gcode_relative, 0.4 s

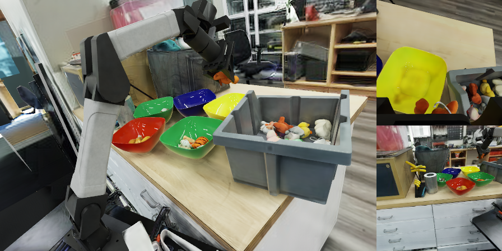R 518 -157 221, 65 -23 -73, -18 -97 14, 45. Camera -103 -418 437, 71 52 -46, 48 -85 -22

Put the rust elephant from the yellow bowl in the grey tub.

G91 G1 X-42.8 Y-37.3 Z11.0 A2.8 B3.7 C2.1 S39.7
